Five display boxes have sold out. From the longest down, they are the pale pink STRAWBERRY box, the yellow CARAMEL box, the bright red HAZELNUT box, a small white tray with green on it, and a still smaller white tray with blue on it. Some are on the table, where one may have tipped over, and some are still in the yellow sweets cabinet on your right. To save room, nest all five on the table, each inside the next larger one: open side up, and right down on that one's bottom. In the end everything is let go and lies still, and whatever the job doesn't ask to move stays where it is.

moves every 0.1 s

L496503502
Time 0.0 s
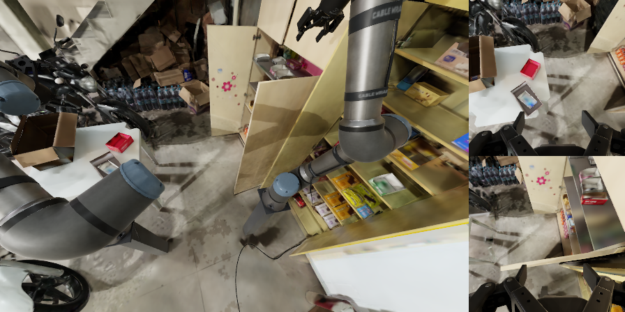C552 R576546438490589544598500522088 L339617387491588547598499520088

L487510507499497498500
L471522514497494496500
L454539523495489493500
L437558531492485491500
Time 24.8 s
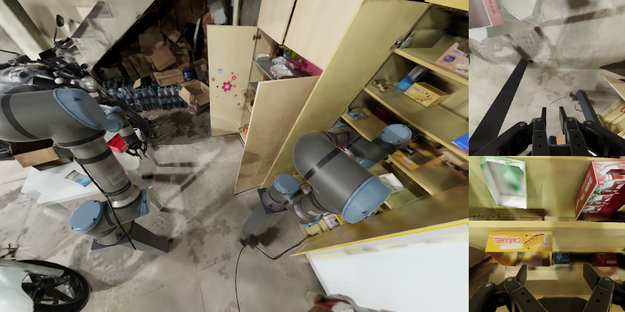C552 R718620378581549534461500592088 L371718402529590468573501569024

hold
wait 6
R505502500500500500460
R509505501500500500460
R513507502500500500460
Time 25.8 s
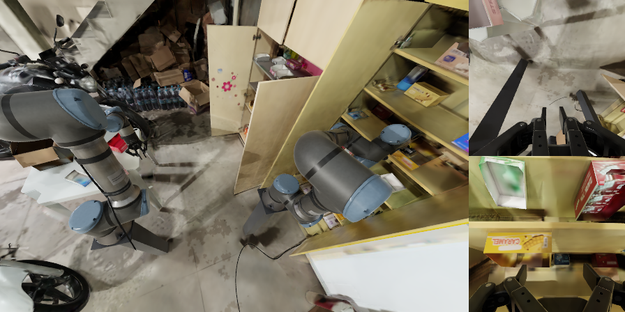C552 R718621379580549534461500592082 L371718402529590468573501569024

R516509503
R517510504500501500460
R517511505500501500467
R517511505500501500481
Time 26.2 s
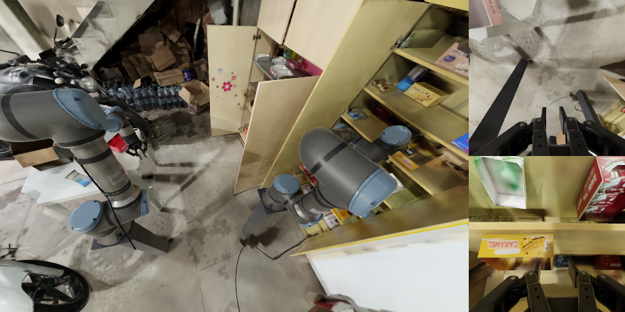C552 R722623380580549533461500592044 L371718402529590468573501569024

R517511505500500500482
R513508504500500500490
R512508504
R511508504
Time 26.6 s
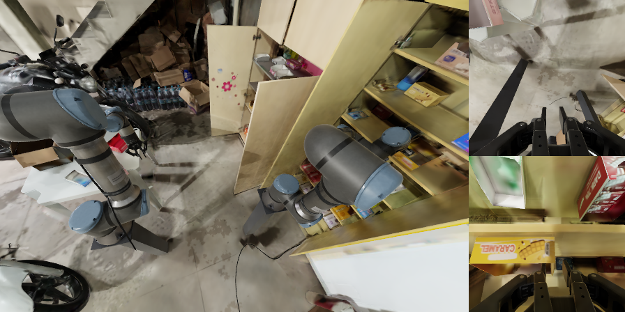C552 R725626381580549533462500592030 L371718402529590468573501569024

R511507503
R511507503
R510506503
R508504502
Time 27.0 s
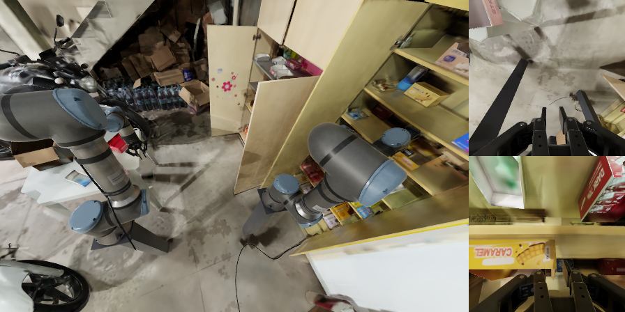C552 R728628382580549533462500592030 L371718402529590469573501569024

R506503502500500499470
R504501501500500499470
R502500500500500499470
hold
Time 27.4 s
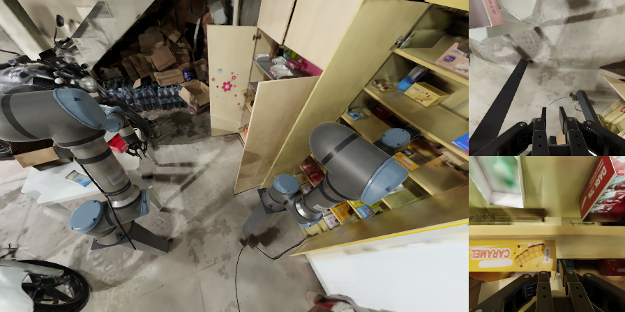C552 R729628382581549534461500592012 L371718402529590469573501569024

R501500499500500500481
R501500499500500500495
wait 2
R497498499
R494496498
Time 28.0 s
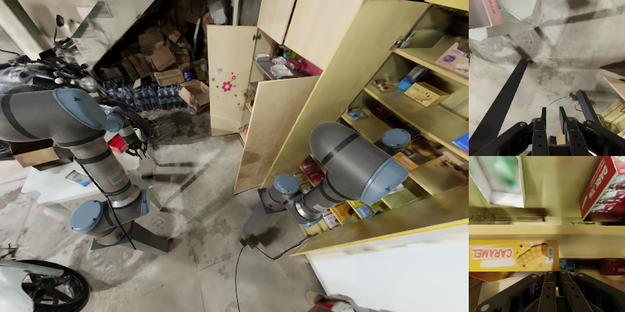C552 R729628382581549534462500592003 L371718402529590469573501569024

R490494496
R488492496
R487492495
R486492495
